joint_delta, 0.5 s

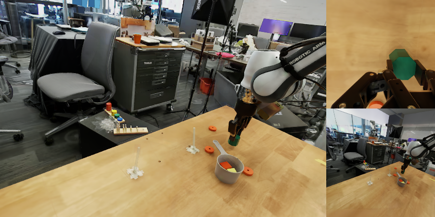R joints -13 49 4 -95 -7 145 -6, 667 -99 54, 1 -1 -100, -4 100 -1, 37. Camera 383 568 464, 66 -60 -45, -62 -78 13

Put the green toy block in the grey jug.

R564340519318498516590463
